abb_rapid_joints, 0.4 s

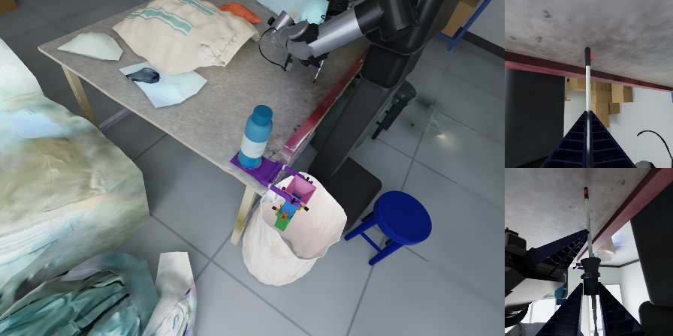R joints -44 -47 47 -101 -104 73 15, 220 -7 188, -39 62 -68, -86 -51 3, 22. L joints -46 27 -46 -63 101 89 18, 223 0 108, -58 -57 -58, 71 -71 0, 5. Camera -246 1158 868, 29 -51 -81, -72 -67 17
T_ROB_R: MoveAbsJ [-43.9,-46.8,46.8,-101.3,-103.8,73.2,15.0], vmax, fine, tool0;
T_ROB_R: g_MoveTo 22.3;
T_ROB_L: MoveAbsJ [-45.9,27.2,-45.7,-62.8,101.3,89.2,17.7], vmax, fine, tool0;
T_ROB_L: g_MoveTo 5.5;

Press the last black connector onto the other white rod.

T_ROB_R: MoveAbsJ [-43.3,-46.3,46.9,-100.4,-103.4,73.0,13.9], vmax, fine, tool0;
T_ROB_R: g_MoveTo 0.0;
T_ROB_L: MoveAbsJ [-45.9,26.9,-45.8,-62.3,101.1,89.0,18.1], vmax, fine, tool0;
T_ROB_L: g_MoveTo 0.0;
